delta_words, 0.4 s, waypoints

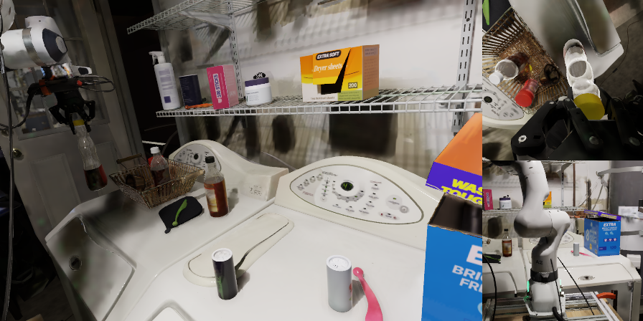R -567 108 935, -2 99 15, -99 1 -16, 43. Camera 412, -4 29 96, 99 13 0

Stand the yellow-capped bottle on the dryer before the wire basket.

R left 13 down 14 away 19 tipaway 1 tipleft 1 close 39
